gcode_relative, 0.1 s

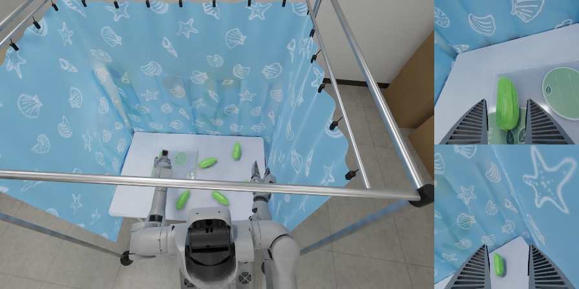R 399 -276 344, 91 -21 -37, -36 -83 -42, 71. L 632 333 86, 65 22 -73, -5 -94 -34, 68. Camera -143 -28 1417, 55 -1 -84, -6 -100 -2

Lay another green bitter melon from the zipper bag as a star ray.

T1 G91 G1 X0.0 Y0.0 Z0.0 A0.0 B0.0 C0.0 S71.6
T2 G91 G1 X1.9 Y1.8 Z-7.2 A0.0 B0.0 C0.0 S67.6
